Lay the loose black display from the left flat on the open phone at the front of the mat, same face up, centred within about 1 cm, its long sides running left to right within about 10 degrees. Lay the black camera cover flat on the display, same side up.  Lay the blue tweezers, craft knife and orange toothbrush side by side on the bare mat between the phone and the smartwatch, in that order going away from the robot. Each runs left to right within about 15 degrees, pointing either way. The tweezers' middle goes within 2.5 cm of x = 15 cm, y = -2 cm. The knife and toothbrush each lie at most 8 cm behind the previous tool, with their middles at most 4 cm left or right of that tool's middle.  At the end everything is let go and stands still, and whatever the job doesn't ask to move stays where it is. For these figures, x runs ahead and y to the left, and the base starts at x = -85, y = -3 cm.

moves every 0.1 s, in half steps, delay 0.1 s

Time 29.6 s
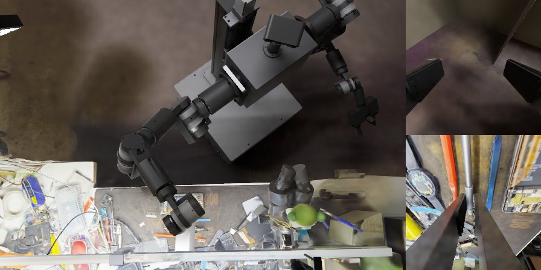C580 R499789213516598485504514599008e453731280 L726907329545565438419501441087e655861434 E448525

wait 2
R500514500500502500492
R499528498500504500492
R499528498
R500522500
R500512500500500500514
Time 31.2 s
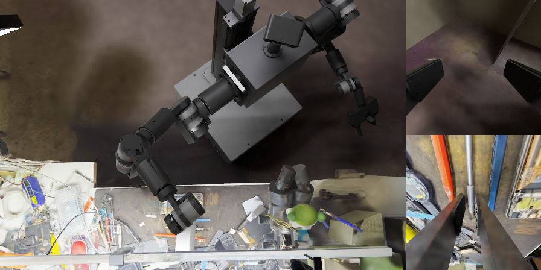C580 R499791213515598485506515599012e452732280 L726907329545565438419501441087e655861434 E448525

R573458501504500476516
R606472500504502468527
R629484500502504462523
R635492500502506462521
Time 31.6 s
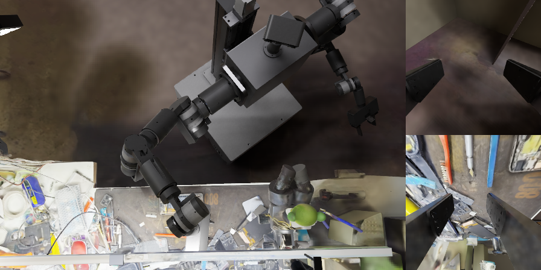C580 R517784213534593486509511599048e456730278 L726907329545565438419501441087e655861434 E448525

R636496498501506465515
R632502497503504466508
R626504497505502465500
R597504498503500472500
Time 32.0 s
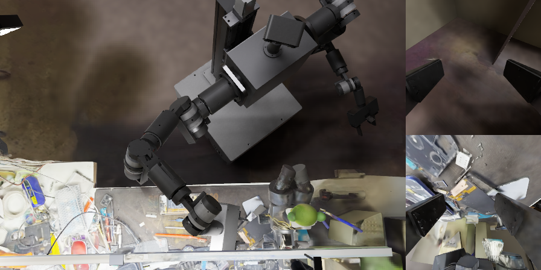C580 R545783213557581486515506599069e459731275 L726907329545565438419501441087e655861434 E448525

R565502501503500481500
R531500500502500491500
R506502500
hold
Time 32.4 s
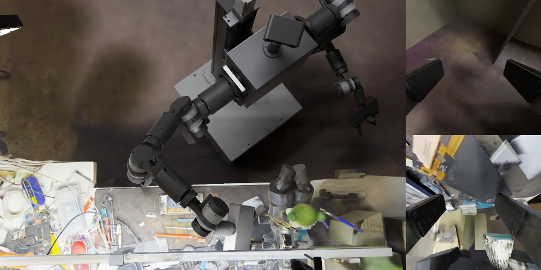C580 R557784213566574487516503599069e461732271 L726907329545565438419501441087e655861434 E448525

hold
R500510500502504499500
R500522500502506499500
R498528499502506499500
R498528499501506498500
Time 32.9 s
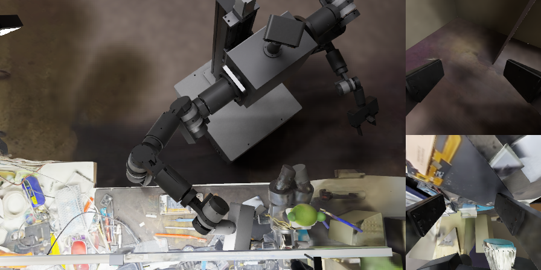C580 R557787213566574487518502598069e460732272 L726907329545565438419501441087e655861434 E448525

R489516499501520498500
R481506499500534500500
R482500501498534501500
R484500502498532501500
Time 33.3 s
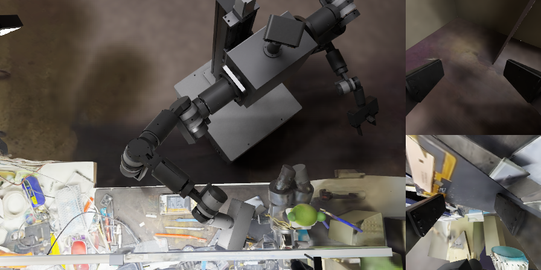C580 R555790213563573475536500593069e457731277 L726907329545565439419501441087e655861434 E448525

R492496500498518501500
hold
hold
hold
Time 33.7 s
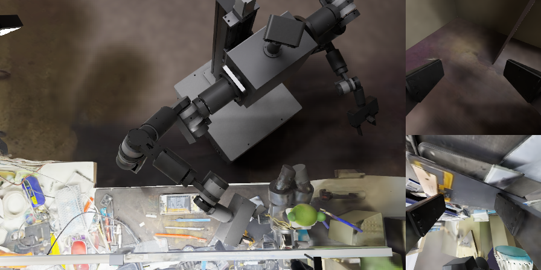C580 R553789213560573468546501589069e457727282 L726907329545565439419501441087e655861434 E448525

hold
R504490499
R508482500502498499500
R524484498504490499507
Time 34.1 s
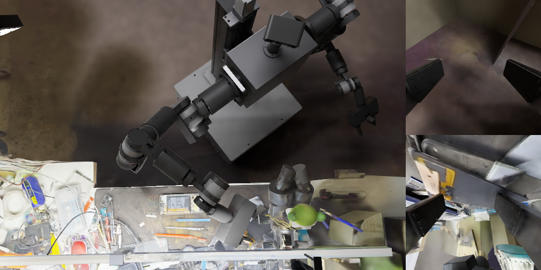C580 R553788213560574468546501589069e458727281 L726907329545565439419501441087e655861434 E448525

R538492496506484498507
R546500496508484498508
R548502495510482497506
R529512498506488498500
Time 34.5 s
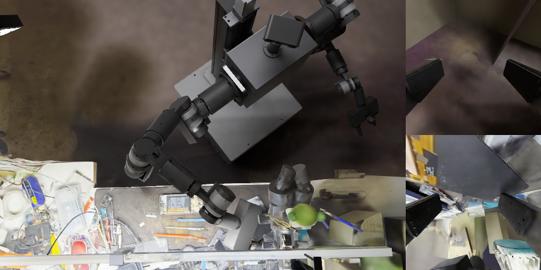C580 R561786212564574478536497593081e462728275 L726907329545565438419501441087e655861434 E448525

R510522499
R500514500
R496506501
R485502504
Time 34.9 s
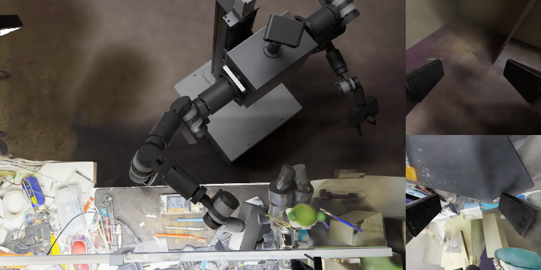C580 R564789212565574482532495595082e465730271 L726907329545565439419501441087e655861434 E448525

R474500505501496502500
R467500509
R464500512502496501500
R468498513501494502500
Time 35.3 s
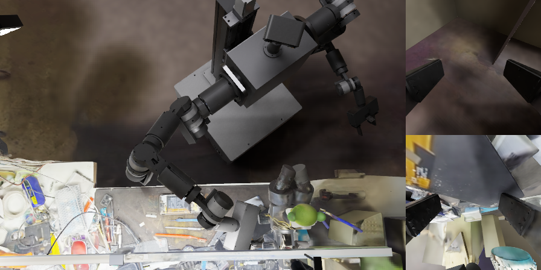C580 R559789213565575484530495595082e461731272 L726907329545565439419501441087e655861434 E448525

R471500514
R484500509
R494500502
hold
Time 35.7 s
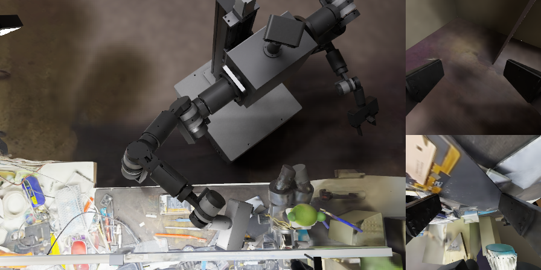C580 R554789215564575485528495596082e456733274 L726907329545565438419501441087e655861434 E448525

hold
R495488495499498498500
R491474490
R483480482500496494500
R475492476499492490500
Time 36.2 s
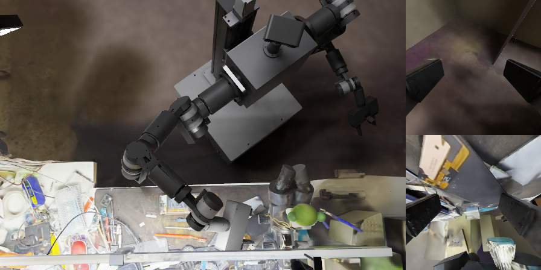C580 R552786214566574485527495596082e456733274 L726907329545565438419501441087e655861434 E448525

R483500484500496492500
R496500495
hold
hold
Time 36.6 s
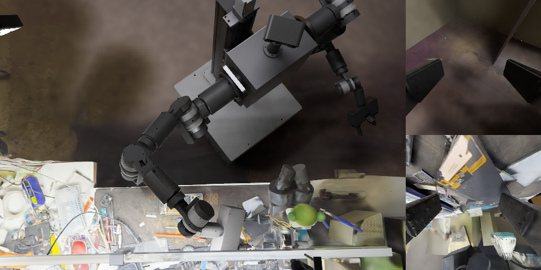C580 R549786211569571487524495597082e454736272 L726907329545565438419501441087e655861434 E448525

hold
R515502502502504501500
R530502502506508500500
R534506501508510498500
R534514501508510498500
R519516501
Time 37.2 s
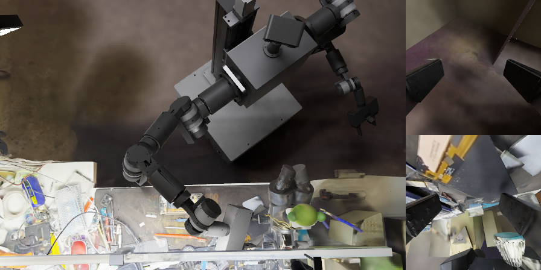C580 R555786211569571486530490595082e457734272 L726907329545565438419501441087e655861434 E448525

R504516501
R498512501
R499508502
R491504511500498500500
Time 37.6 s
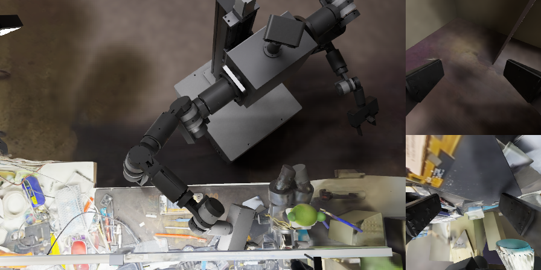C580 R557789211569571486531489594082e457734271 L726907329545565438419501441087e655861434 E448525

R482500517
R473500524501496502500
R470500527501494502500
R470500527501494502500
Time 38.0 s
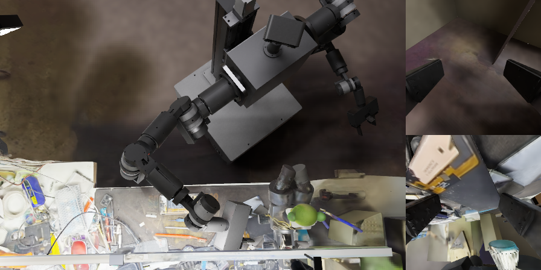C580 R553790215569572488528489595082e453736273 L726907329545565439419501441087e655861434 E448525

R471500529501494504500
R472500528499496504500
R474502526499496502500
R478502525497494503500
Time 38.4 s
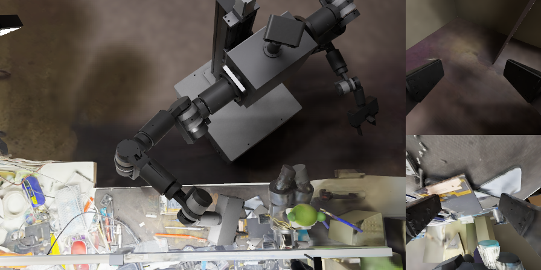C580 R546790221567573490525490596082e448737277 L726907329545565439419501441087e655861434 E448525

R480502526497494503500
R485500521
R490500515497498503500
R495500512
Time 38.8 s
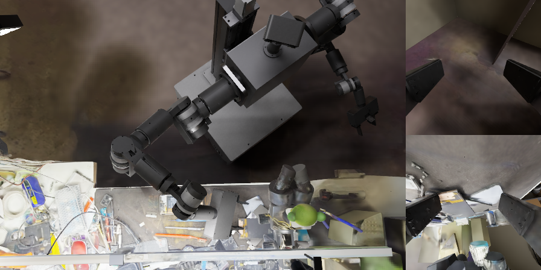C580 R543790226566574491522493597082e444739279 L726907329545565439419501441087e655861434 E448525

R496500507
R497502503
R500500500
hold
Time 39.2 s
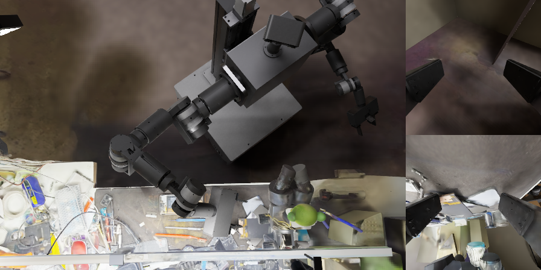C580 R542790227566575490521494598082e443740280 L726907329545565439419501441087e655861434 E448525

hold
R497488497499496498500
R495474491497494497500
R501482465492486492500
R505496441488476487500
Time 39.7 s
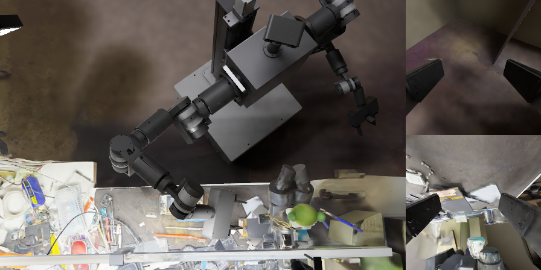C580 R542787225568573491517496598082e443740279 L726907329545565438419501441087e655861434 E448525

R506506440491478488500
R507506450493482489500
R505504474496490493500
R500504494
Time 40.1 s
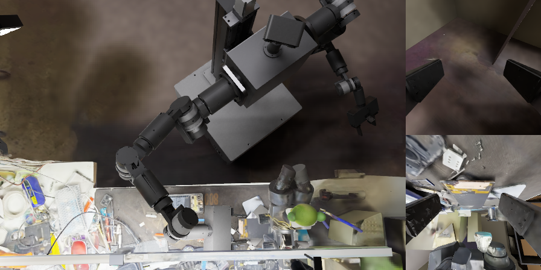C580 R542788214574567497502503600082e447742271 L726907329545565438419501441087e655861434 E448525

hold
hold
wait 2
R506506500504498501500
R511514501506496500500
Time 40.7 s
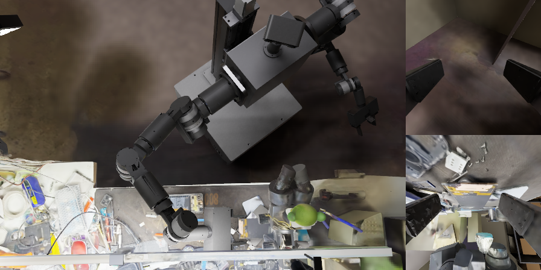C580 R543788214575566498501502600082e448743270 L726907329545565438419501441087e655861434 E448525

R509516502506496500500
R506516500
R504510501502500499476
R501502502502500499476e494512493
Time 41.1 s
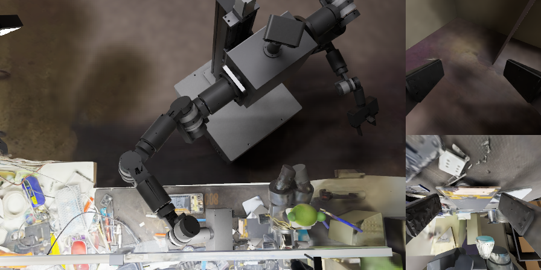C580 R544791214575566501499499600074e450743268 L726907329545565438419501442087e655861434 E448525

R500500500500500500491e494512493
hold
hold
hold
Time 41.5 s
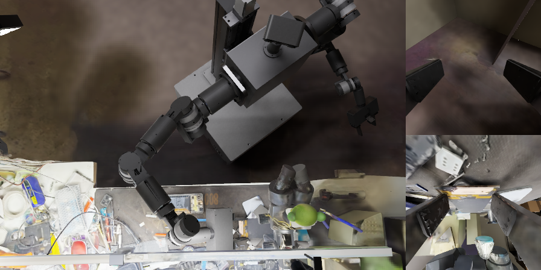C580 R544791214575566502499499600058e449744268 L726907329545565438419501442087e655861434 E448525

hold
R500498500500500500514
R500496500500500500514
R500496500500500500517
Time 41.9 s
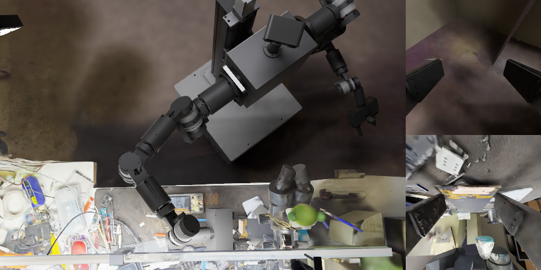C580 R544791214575566502499499600070e449744268 L726907329545565438419501442087e655861434 E448525

R500498500500500500513
hold
hold
hold
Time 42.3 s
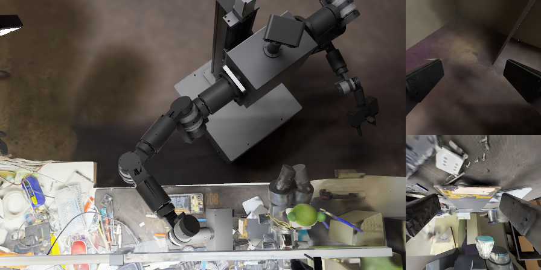C580 R544791214575566502499498600084e449744268 L726907329545565438419501442087e655861434 E448525

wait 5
R499506498502502499500
R499512496504506501500
R499508498504504499473
R500502500500500500473
R500500500500500500486
R500500500500500500486
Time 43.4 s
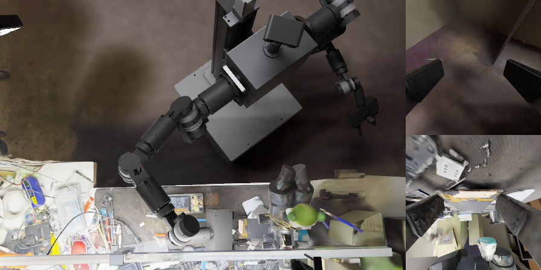C580 R544792214575566501502496600072e449745268 L726907329545565438419501442087e655861434 E448525

R500500500500500500486
hold
R490484503
R481468505
R450458516496500499490
R424456527
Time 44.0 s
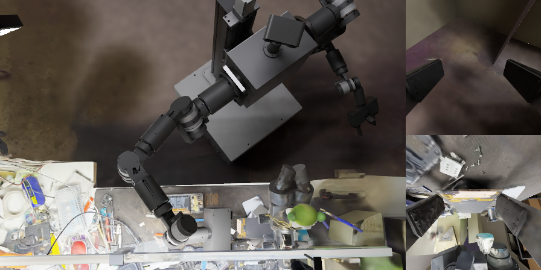C580 R541788215575566501501497600072e447745270 L726907329545565439419501441087e655861434 E448525

R409468537496500499490
R404482543
R401492539
R400496536498500499490
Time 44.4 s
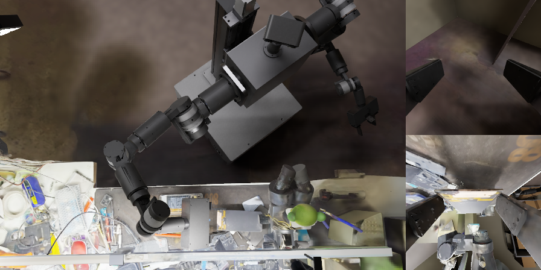C580 R522782223575566500501499600072e435752278 L726907329545565439419501441087e655861434 E448525

R399500532
R398504530498498501490
R397508526
R397508524501498502490
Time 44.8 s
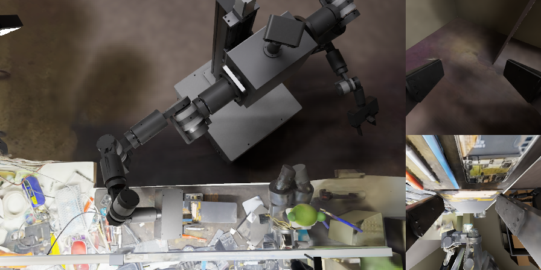C580 R500783229574567500500500600072e426764285 L726907329545565439419501441087e655861434 E448525

R397510524501496502490
R400512521
R423510515
R447506510500498500490
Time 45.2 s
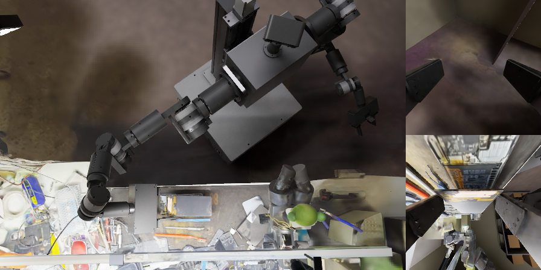C580 R478785234573568501499500600072e423771288 L726907329545565438419501441087e655861434 E448525

R474504505
R492502502
hold
hold
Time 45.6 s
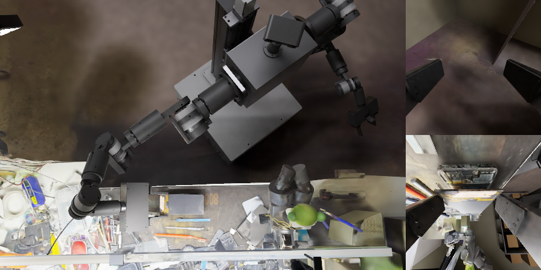C580 R473786235573568502498500600072e422772288 L726907329545565438419501441087e655861434 E448525

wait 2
R499512498499498498490
R501526496
R501526498
R500520500
R498510501500500500514
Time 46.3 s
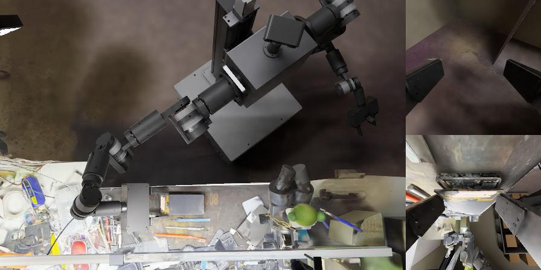C580 R473790235574567502497500600072e421775289 L726907329545565438419501441087e655861434 E448525

R500502500500500500510
hold
hold
hold
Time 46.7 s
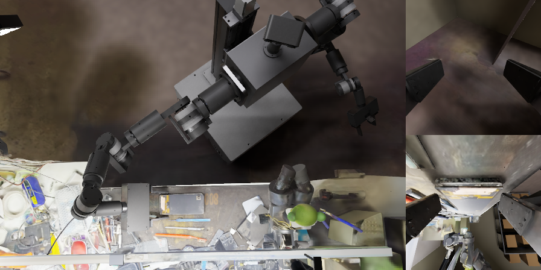C580 R473791235574567502497500600082e421775289 L726907329545565438419501441087e655861434 E448525

hold
R496482501
R494464500
R485464498500522506494
R474468495501542510494
R462478492500560515488
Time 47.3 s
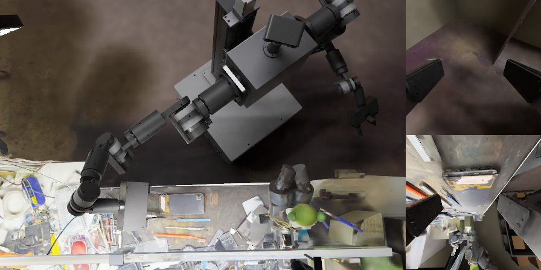C580 R471785234572569494508499600078e421775289 L726907329545565439419501441087e655861434 E448525

R456488491503572518490
R447492489504578515488
R442496491506578515490
R436498493508578512488
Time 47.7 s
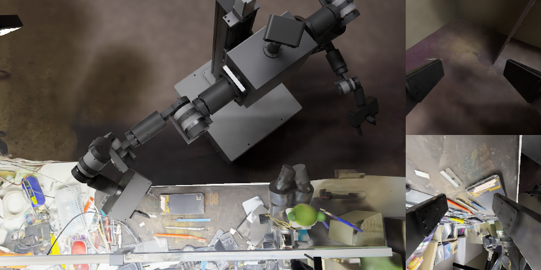C580 R461783233551578463560499580061e420782291 L726907329545565439419501441087e655861434 E448525

R429500492509578512491
R424504496511578509490
R421506499510580506492
R413508509509578504494
